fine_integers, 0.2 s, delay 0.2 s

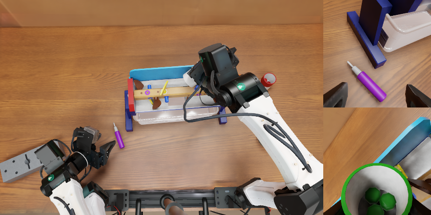R 371 -90 266, 62 14 -77, -50 -68 -53, 51. L 195 227 124, 66 -51 -56, -46 -86 23, 59. Camera 29 40 917, 33 -1 -94, -2 -100 1
37089,-9032,26575,-24586,9771,-7748,5071,19468,22669,12360,24065,-4563,11655,5923

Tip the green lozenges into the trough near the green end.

36643,-8738,26358,-24544,9636,-7691,3996,19451,22696,12285,24124,-4459,11584,5980
